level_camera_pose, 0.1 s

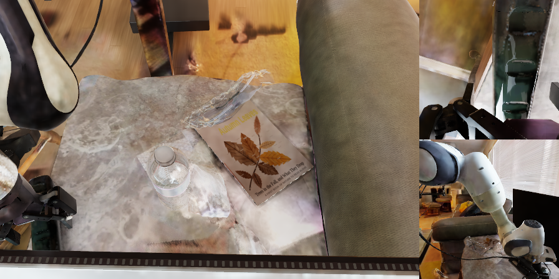R -295 563 104, 6 98 -20, 95 0 32, 88. Camera 575, 0 89 46, 100 0 0
R426641276506598480595500532088

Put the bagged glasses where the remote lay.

R427631280507598481594500534088
